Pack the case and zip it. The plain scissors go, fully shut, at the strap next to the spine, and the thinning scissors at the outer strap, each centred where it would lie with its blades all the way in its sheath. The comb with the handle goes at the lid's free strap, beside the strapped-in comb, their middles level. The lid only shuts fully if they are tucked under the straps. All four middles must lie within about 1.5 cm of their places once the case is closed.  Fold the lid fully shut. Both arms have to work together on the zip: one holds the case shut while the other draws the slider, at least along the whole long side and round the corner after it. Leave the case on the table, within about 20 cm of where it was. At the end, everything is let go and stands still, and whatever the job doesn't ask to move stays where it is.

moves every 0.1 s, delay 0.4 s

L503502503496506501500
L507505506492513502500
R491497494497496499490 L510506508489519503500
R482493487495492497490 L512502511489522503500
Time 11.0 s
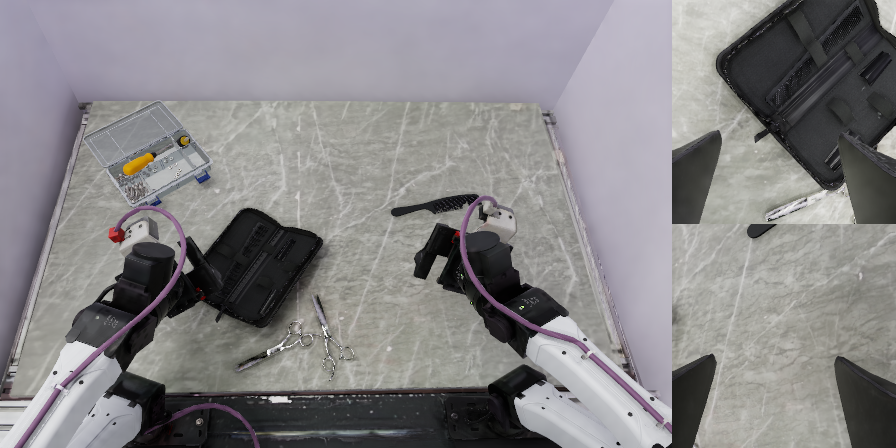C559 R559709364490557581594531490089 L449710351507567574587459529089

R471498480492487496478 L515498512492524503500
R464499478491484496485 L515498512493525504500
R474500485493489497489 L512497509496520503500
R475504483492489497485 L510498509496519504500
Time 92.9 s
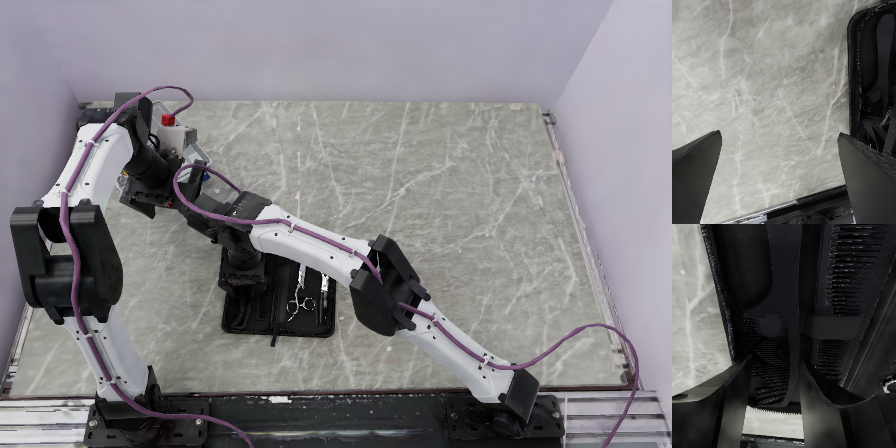C559 R467737356490599511599511498034 L435710384525595516594480473088

R496497501
R496497501
R496498501
R496497501
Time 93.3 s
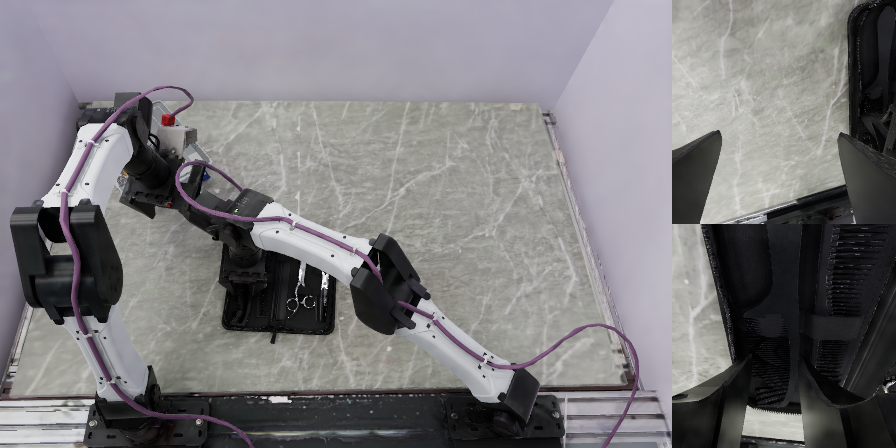C559 R467737357489599512599511498034 L435710384525595516594480473088

R497498500
R498498500
R498498500
R498498500
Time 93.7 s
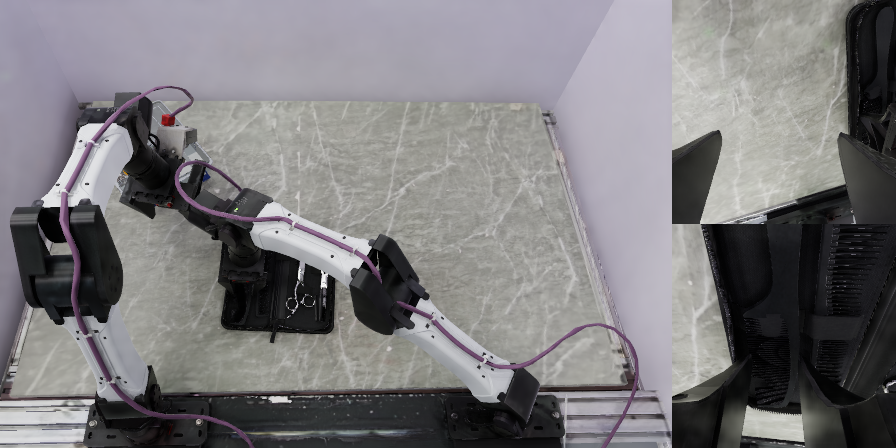C559 R467737358489599512599511499034 L435710384525595516594480473088

R498498500
R499498500
R499498500
R499498499
R499498499
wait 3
R500499500500500501514
R500499500500500501509
R500499500500500501509
R503498497
R504498495
R504498495
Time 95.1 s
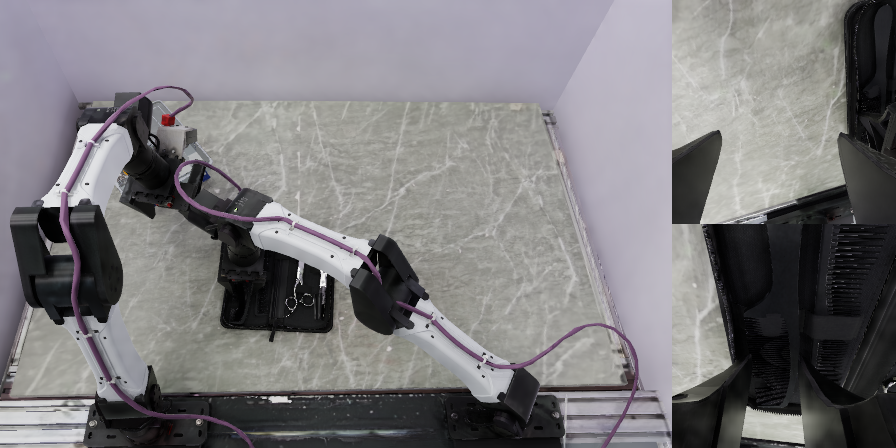C559 R466737358488598513599512499039 L435710384525595516594480473088

R504499495
R504499496
R504499496
R503499496
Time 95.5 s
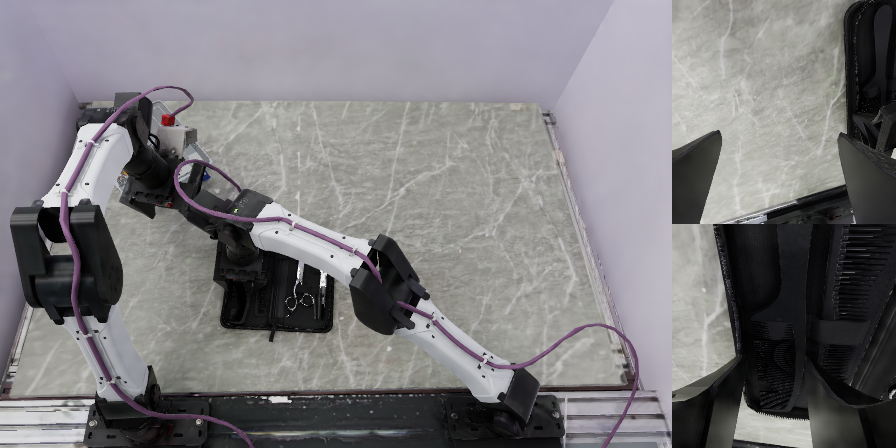C559 R465737359487598514599514499043 L435710384525595516594480473088

R503499496
R503499496
R503498497
R502498497
R502498497
R502498497
R501498498
R497498500
R496498501
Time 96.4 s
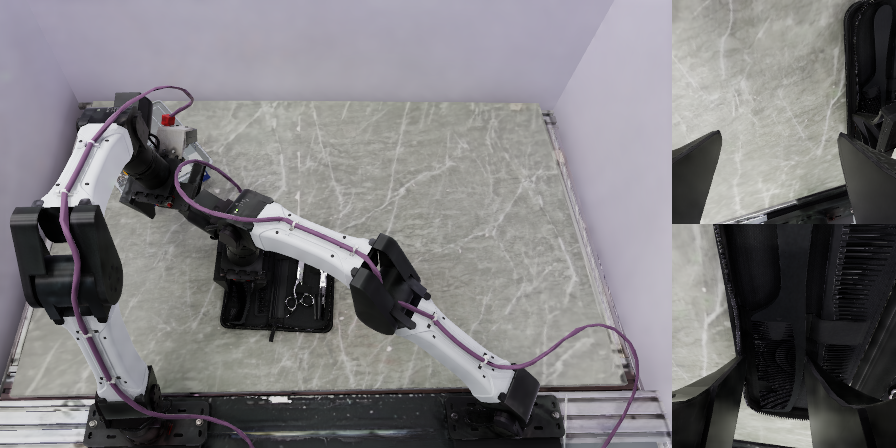C559 R466737359487598514599514499043 L435710384525595516594480473088

R495498502
R495498502
R496498502
R498499501
